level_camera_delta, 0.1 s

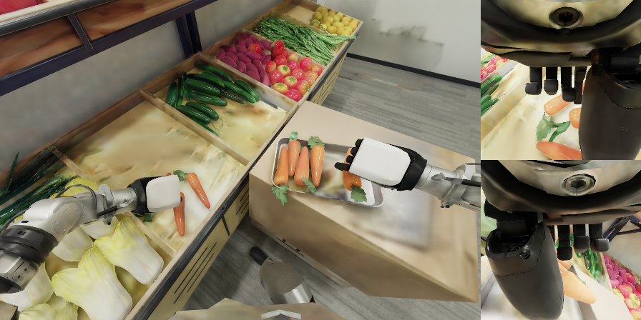R 277 416 257, -8 89 46, -95 -21 24, 30, tips -28 86 182, -25 131 191, -32 92 126, -46 99 117, -68 102 119. L -258 501 214, -25 97 5, -94 -23 -24, 70, tips -66 -64 183, -69 -151 190, -57 -90 120, -70 -97 107, -91 -102 104. Camera 830, -3 81 58, 100 4 0

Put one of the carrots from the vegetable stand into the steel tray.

R485494509509501518470t500500500 L500500500500500500498t500500500i500500500r500500500
